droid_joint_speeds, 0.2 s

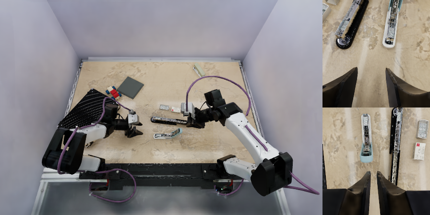R joints 21 67 52 -49 -42 -56, 202 -130 161, 6 74 -67, 100 -6 2, 10. L joints -15 81 23 9 57 42, 220 112 55, 12 -90 -41, -99 -15 3, 49. Camera -135 4 957, 47 0 -88, 0 -100 0

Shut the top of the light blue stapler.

[0.01, 0.02, 0.02, -0.03, 0.01, 0.00, 0.90, -0.25, 0.17, 0.00, 0.13, 0.02, 0.05, 0.44]
